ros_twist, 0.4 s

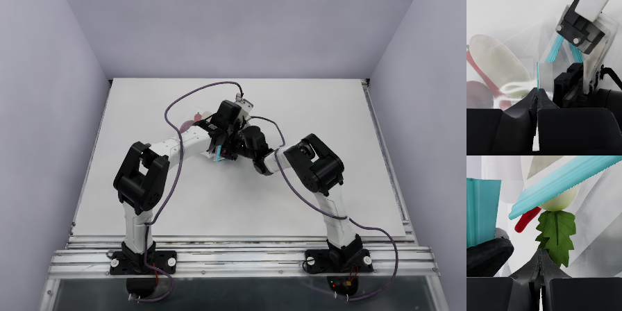R 396 97 45, 50 81 -32, 10 -42 -90, 0. L 432 52 100, 69 -17 -70, -49 -82 -29, 1. Camera -170 29 967, 50 -1 -86, -1 -100 0

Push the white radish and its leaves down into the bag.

right_twist: {linear: {x: 0.000, y: 0.001, z: -0.001}, angular: {x: 0.00, y: 0.00, z: 0.00}}
right_gripper: {position: 0.000}
left_twist: {linear: {x: 0.001, y: -0.002, z: 0.001}, angular: {x: -0.02, y: 0.00, z: 0.02}}
left_gripper: {position: 0.000}
